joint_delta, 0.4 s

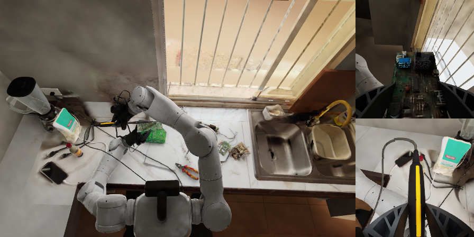R joints 34 -96 -29 -54 100 25 57, 411 255 366, -13 71 -69, 98 18 0, 21. L joints 67 -52 -53 -75 96 15 71, 454 94 245, 23 -78 58, 97 13 -22, 65. Camera -82 -39 1280, 50 -3 -87, -2 -100 2

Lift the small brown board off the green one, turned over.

R497492499514498502506479 L466489498525523529537460
